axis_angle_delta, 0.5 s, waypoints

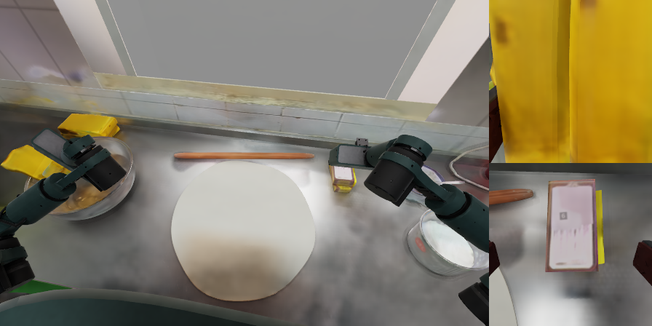R 618 -200 145, 57 1 -82, 3 -100 0, 85. L 467 562 161, 27 71 -65, -6 -66 -75, 57. Base. Head 10 50. Camera 158 11 648, 63 12 -77, 18 -98 -1

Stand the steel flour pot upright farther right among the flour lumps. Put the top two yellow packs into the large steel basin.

right position: 0.0 0.0 0.0; rotation: -0.61 0.22 -0.76 0.1; gripper: 8.6
left position: -0.1 0.0 -2.6; rotation: -0.11 -0.77 0.63 0.8; gripper: 2.2
head: -0.1 -0.1
